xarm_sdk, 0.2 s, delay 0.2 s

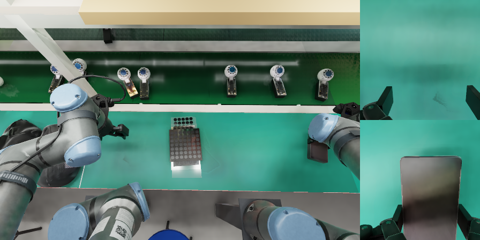R 287 -549 70, 0 0 -100, -29 -96 0, 67. L 294 279 94, 0 0 -100, 7 -100 0, 88. Camera 79 0 758, 41 2 -91, 2 -100 -1
right.set_servo_cartesian([286.8, -549.2, 70.4, 179.9, 0.2, -17.0])
right.set_gripper_position(645)
left.set_servo_cartesian([294.4, 278.5, 93.5, -179.9, -0.1, 3.8])
left.set_gripper_position(850)

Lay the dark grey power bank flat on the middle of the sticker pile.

right.set_servo_cartesian([288.7, -413.8, 69.5, 179.9, 0.1, -11.8])
right.set_gripper_position(252)
left.set_servo_cartesian([294.4, 278.6, 93.3, -179.9, -0.1, 3.7])
left.set_gripper_position(849)
